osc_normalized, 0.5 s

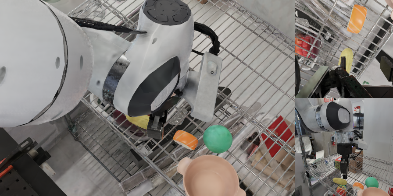R 588 -31 94, -4 -4 -100, -84 -53 6, 61. Camera 338 -246 837, 32 33 -89, 71 -70 0

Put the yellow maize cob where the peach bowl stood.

[-0.030, 0.160, 0.007, 0.015, -0.017, -0.138, -0.35]
